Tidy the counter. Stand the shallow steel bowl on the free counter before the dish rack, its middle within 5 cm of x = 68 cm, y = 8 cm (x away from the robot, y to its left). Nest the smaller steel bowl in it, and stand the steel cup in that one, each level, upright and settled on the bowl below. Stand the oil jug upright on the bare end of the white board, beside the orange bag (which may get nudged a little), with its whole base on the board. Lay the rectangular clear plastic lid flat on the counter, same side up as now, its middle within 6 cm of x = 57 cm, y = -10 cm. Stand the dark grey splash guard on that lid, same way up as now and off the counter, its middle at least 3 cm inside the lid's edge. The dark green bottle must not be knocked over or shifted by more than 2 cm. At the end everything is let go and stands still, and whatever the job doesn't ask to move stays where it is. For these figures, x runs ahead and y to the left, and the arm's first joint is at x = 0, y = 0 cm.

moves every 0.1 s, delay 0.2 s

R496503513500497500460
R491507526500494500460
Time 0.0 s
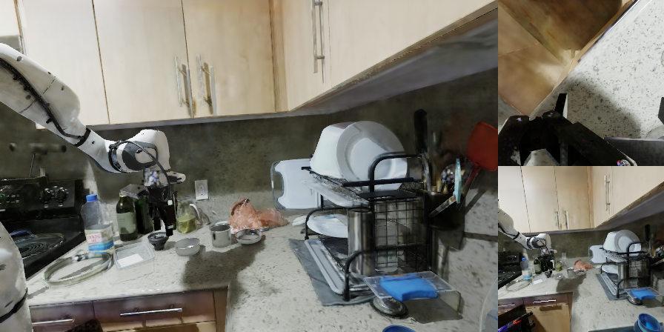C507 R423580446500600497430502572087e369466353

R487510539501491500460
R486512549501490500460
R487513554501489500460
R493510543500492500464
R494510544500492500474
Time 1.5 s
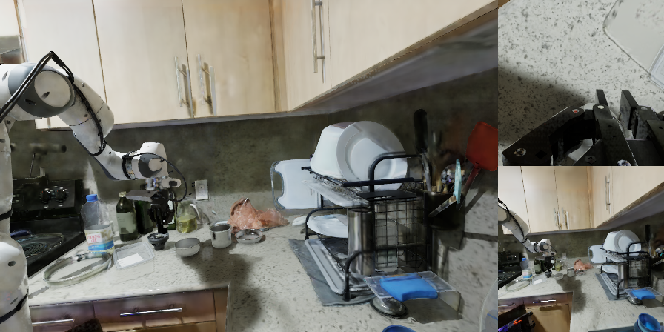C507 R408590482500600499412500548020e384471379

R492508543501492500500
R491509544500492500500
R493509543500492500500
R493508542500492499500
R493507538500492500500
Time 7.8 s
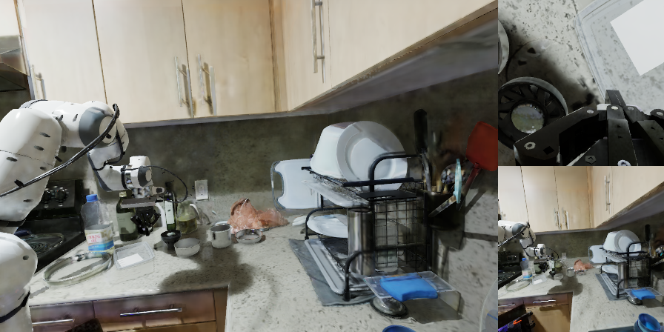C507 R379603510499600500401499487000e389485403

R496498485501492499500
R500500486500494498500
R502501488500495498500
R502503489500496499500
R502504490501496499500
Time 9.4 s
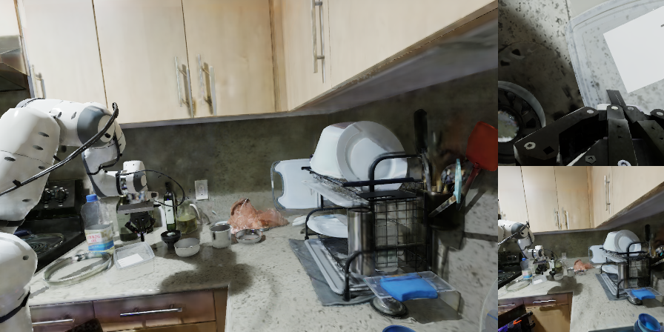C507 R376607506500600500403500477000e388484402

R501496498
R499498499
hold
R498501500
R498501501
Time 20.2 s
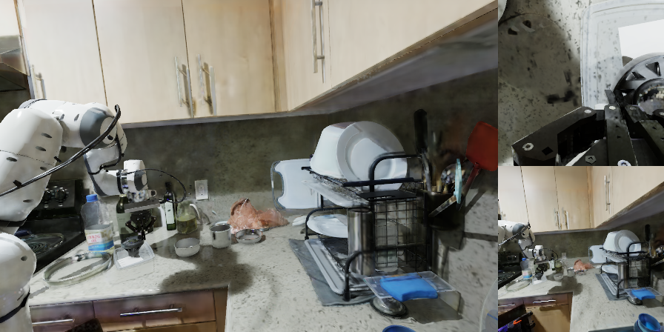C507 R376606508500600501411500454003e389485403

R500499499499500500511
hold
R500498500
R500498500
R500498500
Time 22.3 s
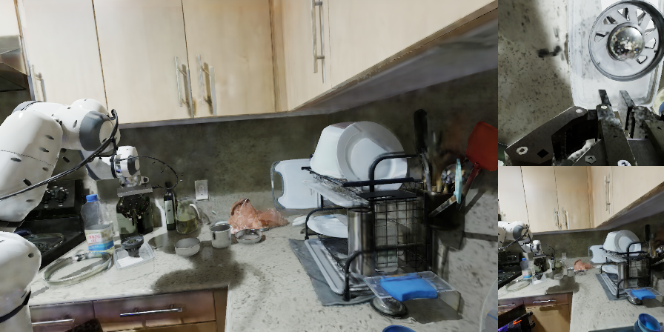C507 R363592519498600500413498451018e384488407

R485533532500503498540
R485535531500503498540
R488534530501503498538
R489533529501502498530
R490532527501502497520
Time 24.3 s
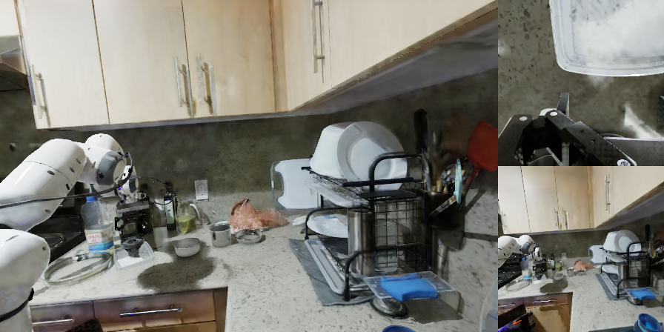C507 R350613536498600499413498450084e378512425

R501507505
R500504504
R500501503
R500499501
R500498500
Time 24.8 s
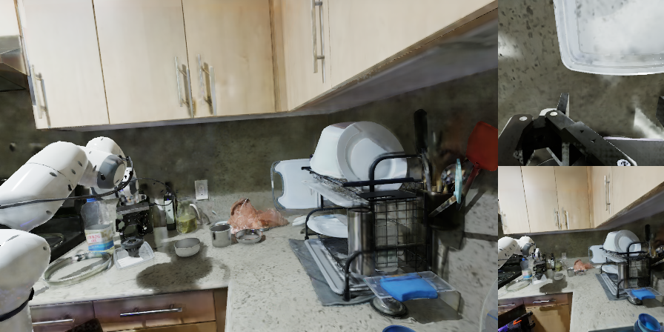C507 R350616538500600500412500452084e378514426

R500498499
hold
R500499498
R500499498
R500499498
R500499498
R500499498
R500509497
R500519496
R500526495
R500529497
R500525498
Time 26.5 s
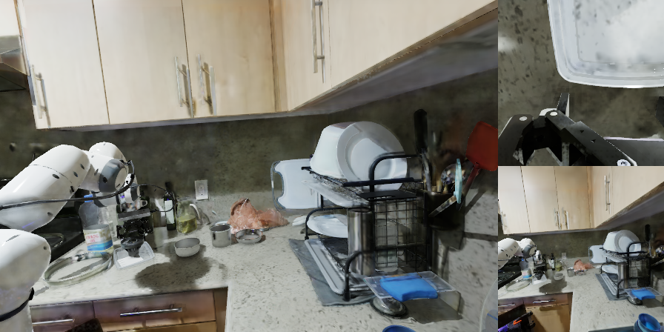C507 R351624537500600499413499451084e378516427

R511498476501495500500
R512497472501493500500
R512496469501492500500
R512496467500491500500
R512496466500491501500
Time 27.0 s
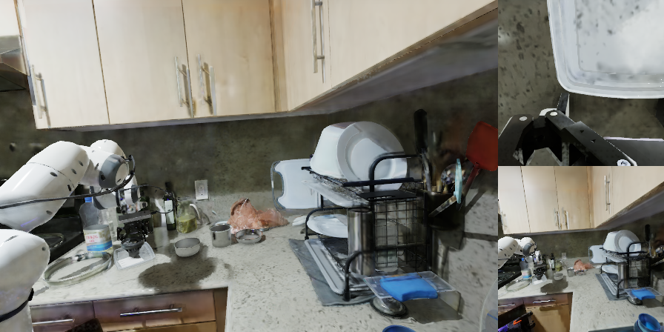C507 R353625532500600500414500448084e381512425

R513496466500491501500
R513496466500491501500
R513496467501491501500
R513496467501492501500
R513496468501492500500
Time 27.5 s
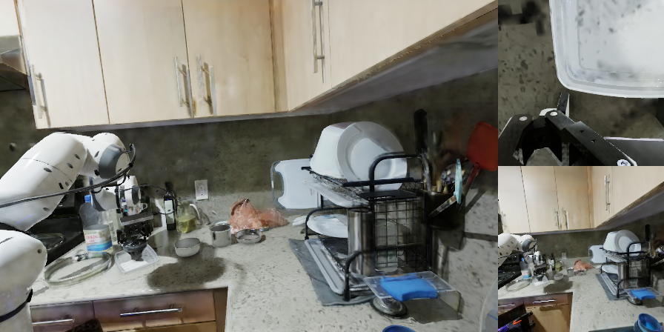C507 R358625524500600499419500442084e384505421

R514496468501492500500
R514496468501492500500
R514496469500493501500
R514496470500494501500
R510496477501495501500
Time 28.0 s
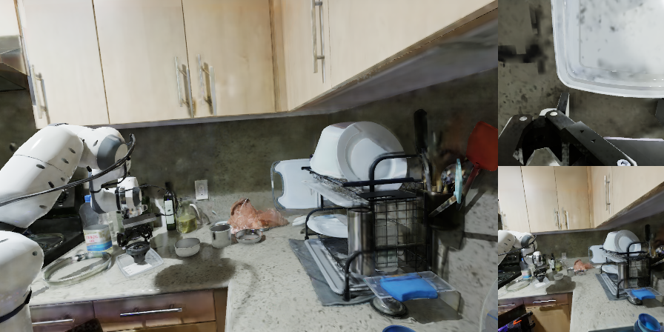C507 R363625516500600499423500437084e387499417

R505496483501496501500
R498489491501497501500
R493482498501497501500
R487471495501495501500
R483464490500494501500
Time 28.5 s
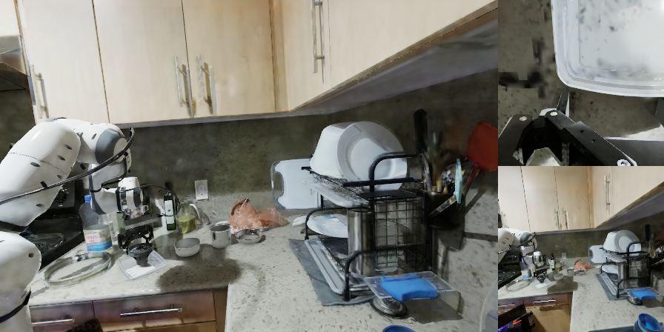C507 R365624512500600500424500435084e388496413

R483470485499493501484
R485479482498493501484
R488490481498494501487
R490496481498495502500
R491498482498496502500
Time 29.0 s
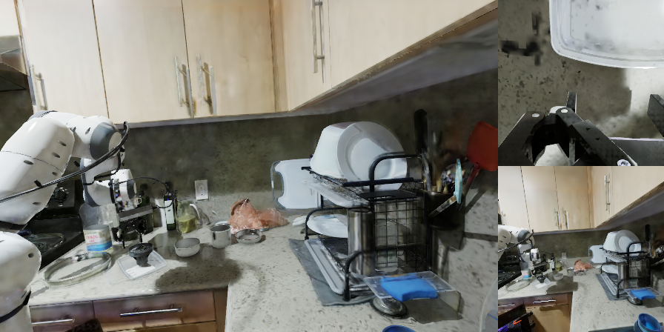C507 R359615512501600502428502430067e387492411

R491497484498496502500
R490496485499495502500
R492496487499496502500
R495496488499497502500
R497496490
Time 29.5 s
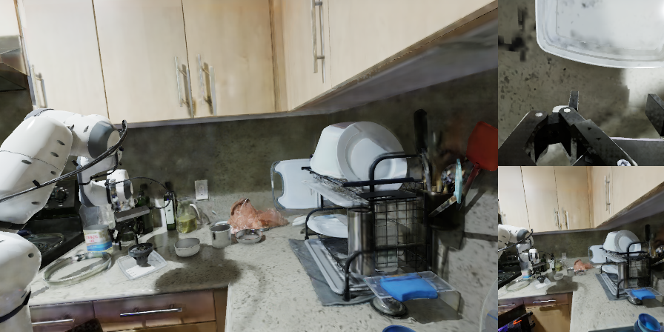C507 R356615510501600501431501428067e386491410

R498497491
R498497491
R498497491
R498497492
R499497494
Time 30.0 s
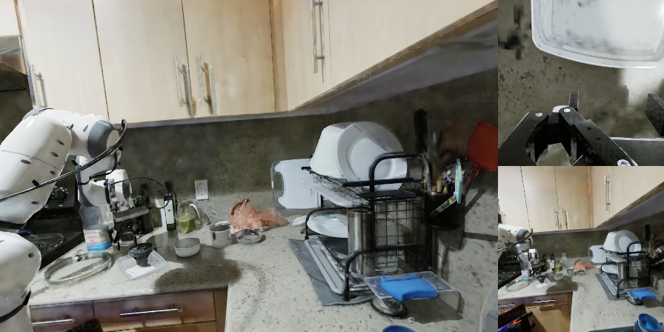C507 R356615508501600500432500427067e386490409

R500498497
hold
hold
R499501502
R499501502
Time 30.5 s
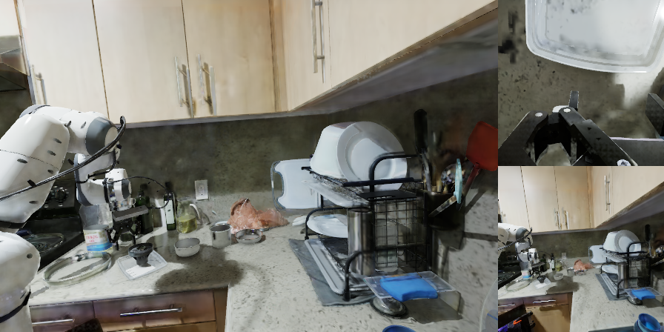C507 R356614507500600500432500426067e386489408

R499501502
R499501502
R499501501
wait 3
R503505503500505500500
R508509505500509500500
R508519505500510500500
R507528505500508500500
R504529504500506500500
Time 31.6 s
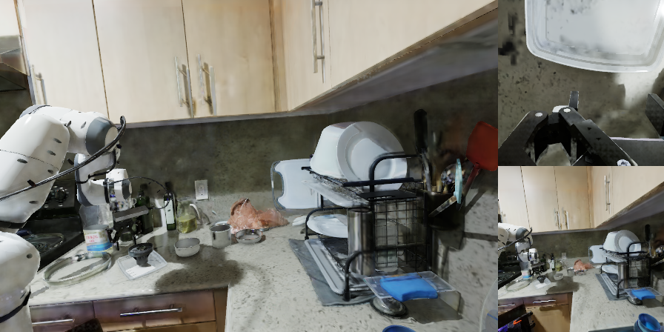C507 R357615507499600500429500429067e386490408

R501527504500504499500
R502518502500503498500
R505510501501502497500
R509504498501501497500
R512502494501500497500
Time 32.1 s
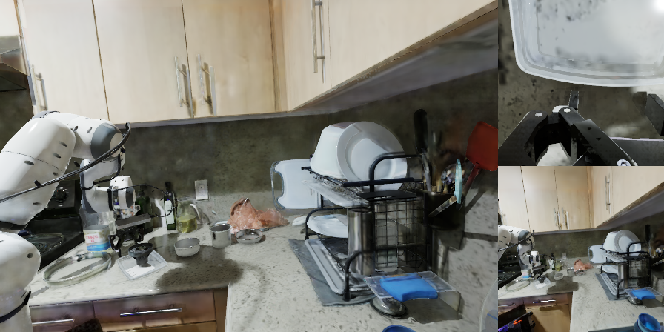C507 R357623506497600499427497432067e388493411

R516500487501498497500
R519499481501496497500
R521497477501494496500
R522497474501493496500
R522497473501492497500
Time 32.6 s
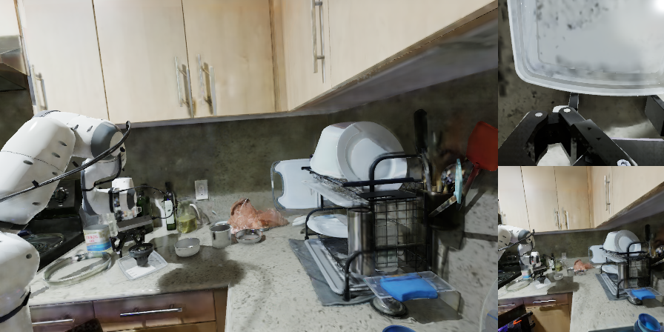C507 R361624504497600499428497431067e389491409

R521496473501492497500
R522496473501491497500
R522496474501491497500
R522496474501491497500
R522497475501492497500
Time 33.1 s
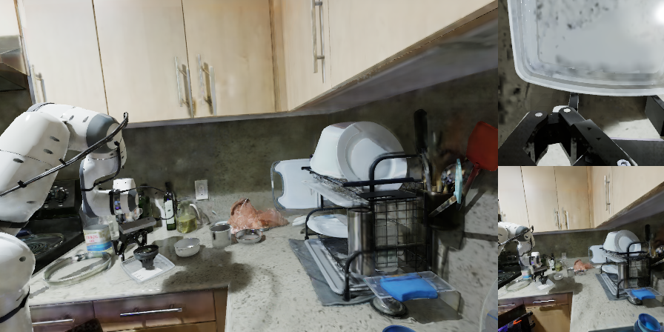C507 R367624496497600500434498425067e391487404

R522496475501492497500
R522496475500492497500
R522496475500491497500
R523496476501491498500
R523496477501491498500
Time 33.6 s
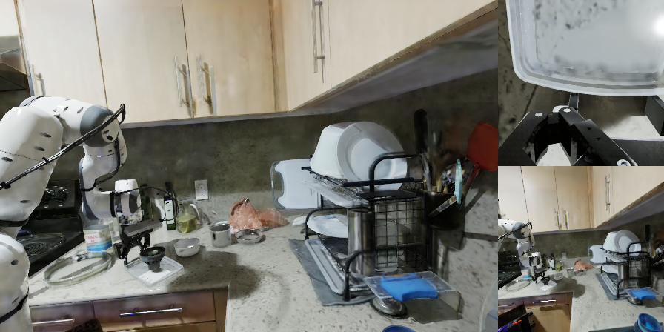C507 R374624488498600499441498419067e393483399

R524497476501491498500
R524497477501492498500
R523497477501492498500
R523497477500492498500
R524497477500491498500
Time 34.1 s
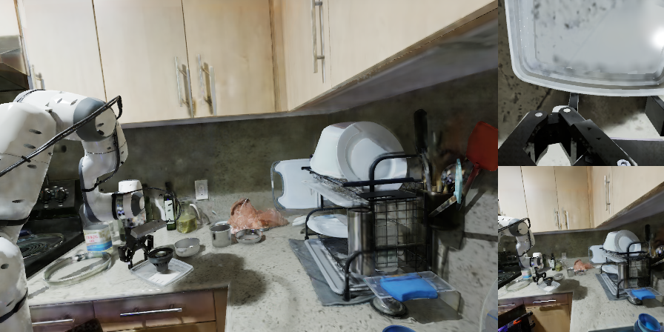C507 R382624481498600500449499414067e394481394

R524497477500491499500
R525497478500491499500
R525497478500492499500
R526497479500492499500
R526497479500492499500
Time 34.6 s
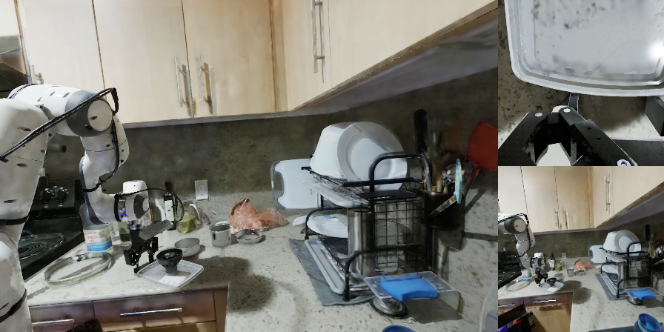C507 R391624474499600500458499409067e395478389

R527497480500491499500
R528498481500492499500
R528498482501492499500
R529498483501493500500
R529498484500493500500
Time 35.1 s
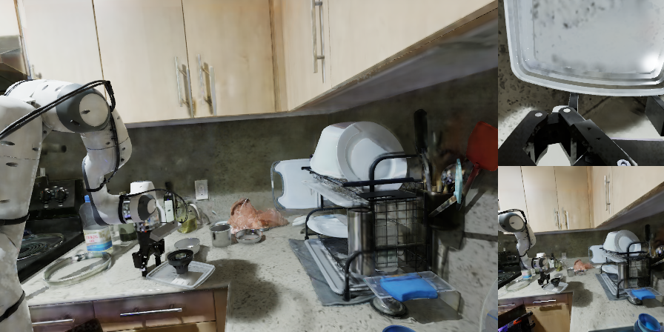C507 R401624468499600500467499406067e397477385

R530498485500494500500
R530498487500496499500
R530499488500497499500
R531499489
R532499490
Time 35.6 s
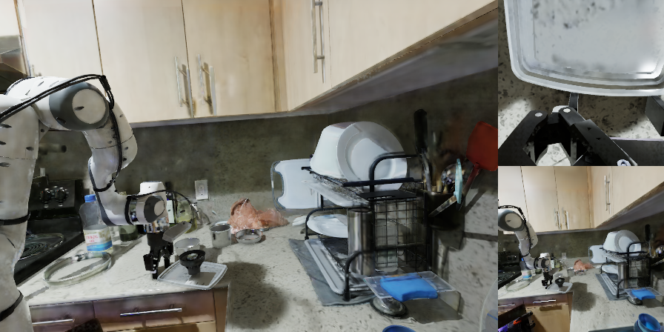C507 R412624463499600500473500404067e400476382

R533499491
R534499492
R534499493
R535499494
R500500500500500500500
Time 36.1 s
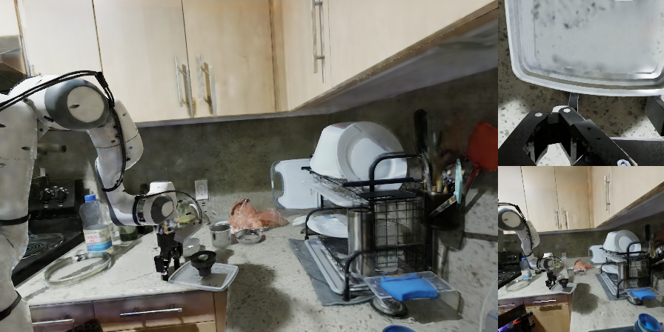C507 R422624459499600500473500404067e402476380

R500500500
R493500503
R493500503
R496500502
R497500502
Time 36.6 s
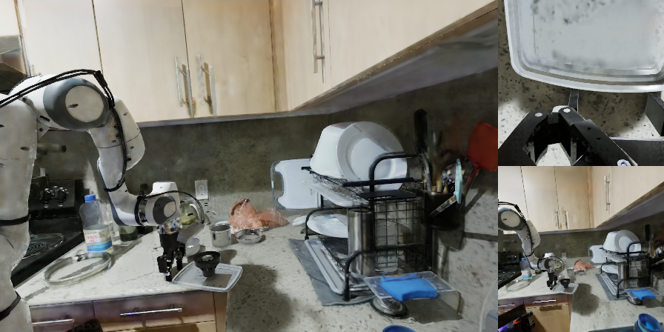C507 R424624458499600500474500404067e402476379

R497500502
R498500501
hold
hold
hold
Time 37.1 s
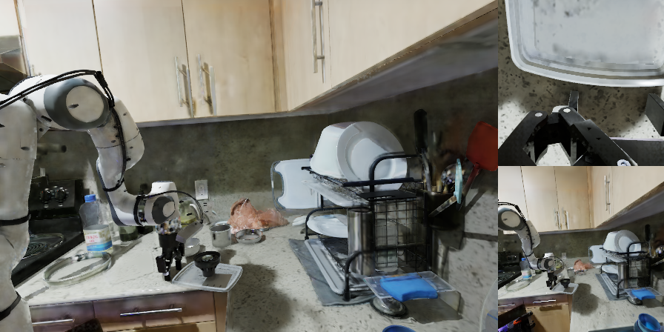C507 R422624459499600500473500404067e402476380

hold
R504499503
R506499506500502500500
R509498507500503499500
R511498509500503499500
R512498508
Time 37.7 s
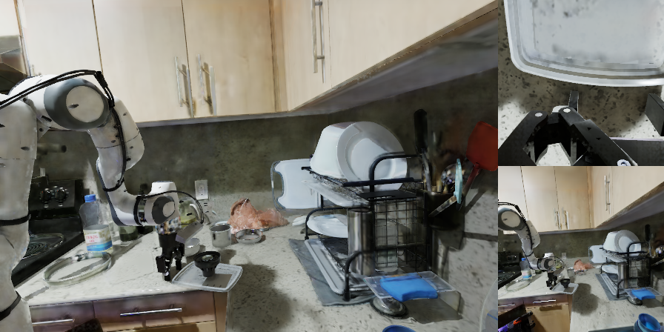C507 R423623459499600500471500404067e402476380

R513499506
R513500503
R513501502
R514502502
R514502501
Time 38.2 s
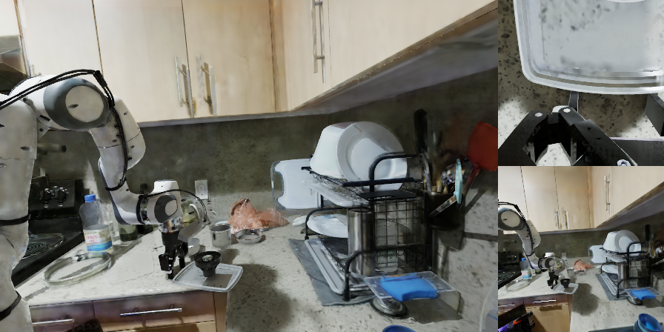C507 R426623460500600501469501405067e402476380

R512502502
R510502502
R508502502499497501500
R507502502499497501500
R507503502499497501500
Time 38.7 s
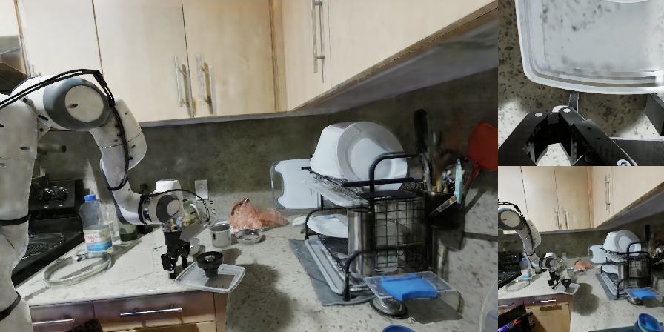C507 R428622460501600501467501405067e403476380

R506503502499497501500
R506502501498498501500
R504502501
R502501501
hold
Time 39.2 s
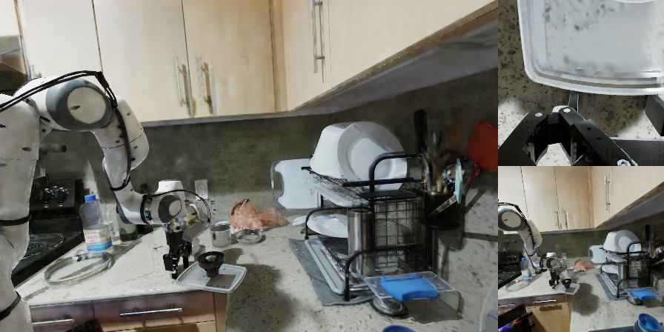C507 R430623460500600500469500405067e404477380

hold
hold
R499499499
hold
hold
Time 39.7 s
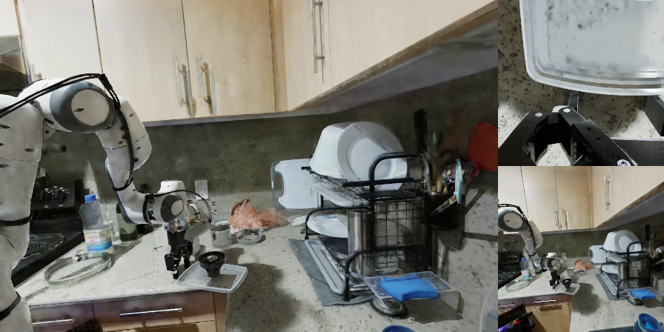C507 R430623461500600500470499405067e405478380

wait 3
R505499497
R510499496
R515499494
R519499493
R523499492
R525499492
R526500492
